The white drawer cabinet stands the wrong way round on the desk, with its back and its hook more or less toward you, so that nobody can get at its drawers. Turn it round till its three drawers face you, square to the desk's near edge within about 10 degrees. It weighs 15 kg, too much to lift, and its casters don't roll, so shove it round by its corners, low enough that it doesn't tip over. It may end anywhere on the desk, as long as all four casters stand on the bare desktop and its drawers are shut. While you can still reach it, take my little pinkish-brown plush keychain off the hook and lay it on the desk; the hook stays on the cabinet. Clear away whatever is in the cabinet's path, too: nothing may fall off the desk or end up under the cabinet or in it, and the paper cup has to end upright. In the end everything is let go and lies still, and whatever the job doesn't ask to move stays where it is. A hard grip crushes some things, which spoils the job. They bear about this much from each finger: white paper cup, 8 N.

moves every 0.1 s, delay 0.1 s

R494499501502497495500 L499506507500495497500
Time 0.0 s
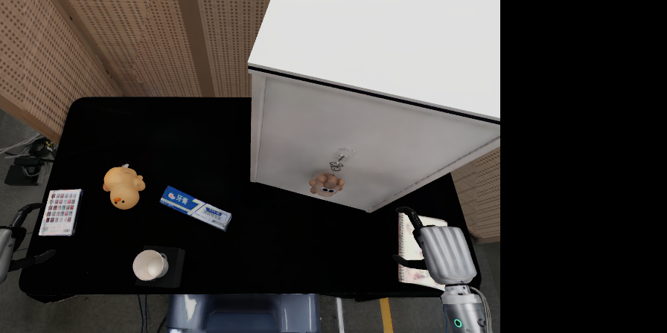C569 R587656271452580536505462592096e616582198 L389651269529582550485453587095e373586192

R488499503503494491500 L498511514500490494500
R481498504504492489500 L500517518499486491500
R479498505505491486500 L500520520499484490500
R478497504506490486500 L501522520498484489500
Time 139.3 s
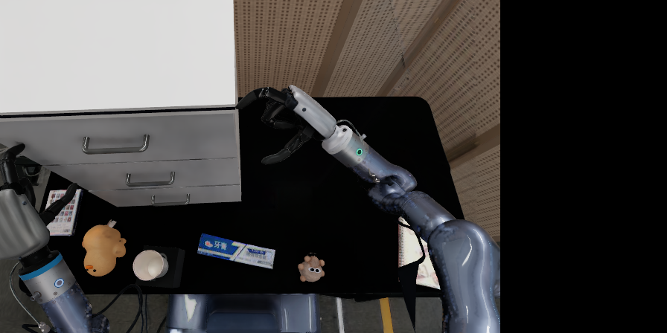C569 R504599303419495442457437564093e577595252 L413611289506540591456419538091e386624204

hold
hold
R507500500 L498500491
R513500500 L498500482
R518501494 L486500476
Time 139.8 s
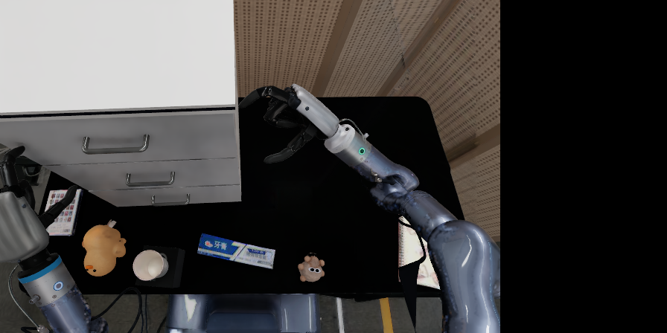C569 R506599303419495442457436564093e578595252 L413611287506540591457418539091e385623202

R519502487 L477500475
R515501488 L479500481
R513500486 L483500486
R512501483 L484500488e493488478
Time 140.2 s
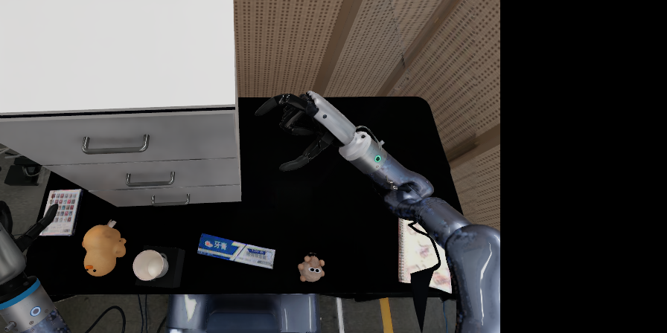C569 R512599299419495442458436564093e582593250 L406611278507540592457418539091e381618194

R512500483 L484500488e495489477
R509500487 L488500490
R506500493 L493499495
R505501494 L497500498
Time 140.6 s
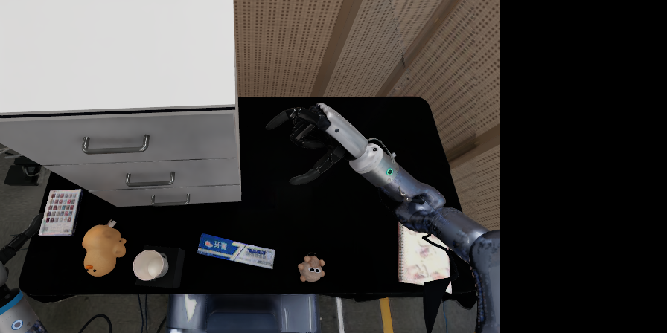C569 R517599293419495442458436564093e587590247 L401611274506540592457418538091e379614187

R505501494
R505501493
R505501494
R505501494 Le502502494
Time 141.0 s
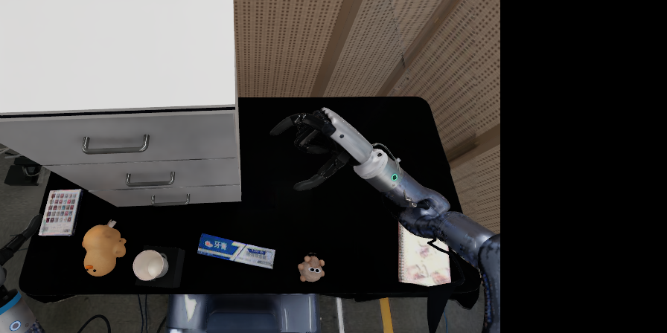C569 R518599291419495442458436564093e589589246 L401611274506540591457418539091e379614186

R505500494 Le502502493
R504500495
R503501497
R502501499
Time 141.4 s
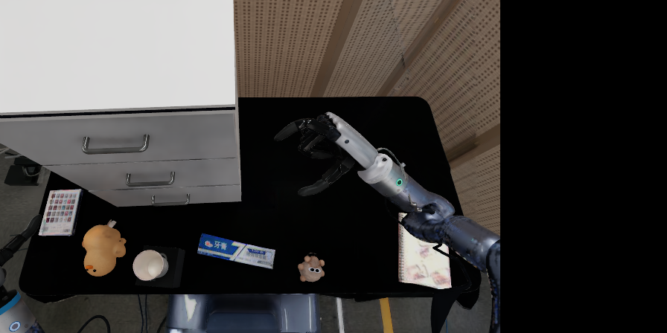C569 R519599289419495442458436564093e590588245 L400612274506540591457418539091e379614185

hold
hold
hold
hold
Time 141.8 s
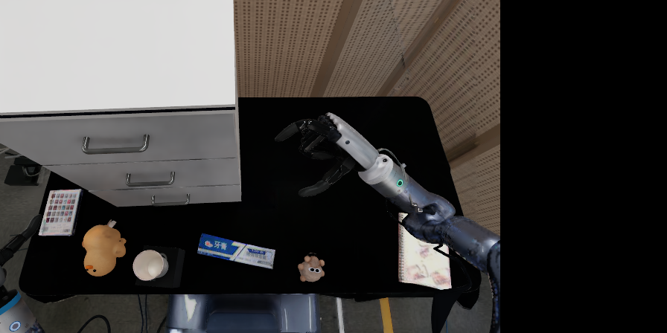C569 R520599289419495442458436564093e590588245 L400611274506540591457418539091e379614185

hold
hold
hold
hold
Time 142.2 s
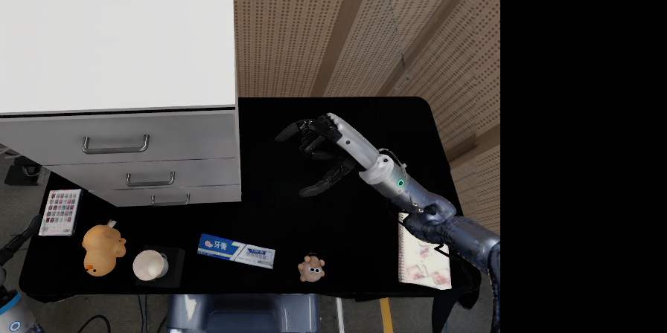C569 R520599289419495442457436564093e590588245 L400611274506540591457418539091e379614185

hold
hold
hold
hold
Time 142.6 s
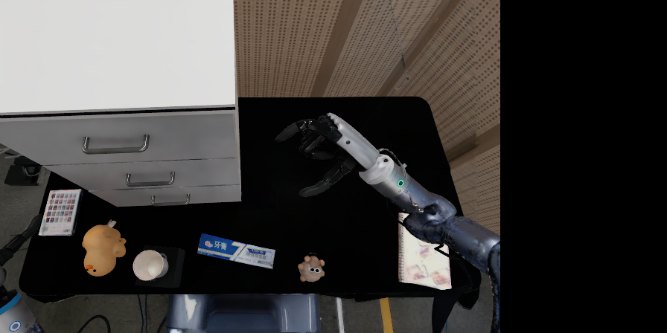C569 R520599289419495442457436564093e590588245 L400611274506540591457418539091e379614185

hold
hold
hold
hold
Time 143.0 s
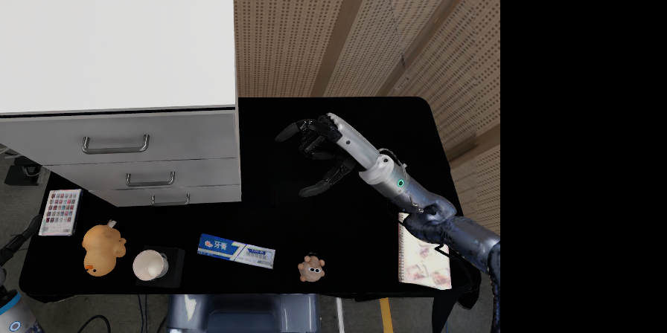C569 R520599289419495442457436564093e590588245 L400611274506540591457418539091e379614185

done
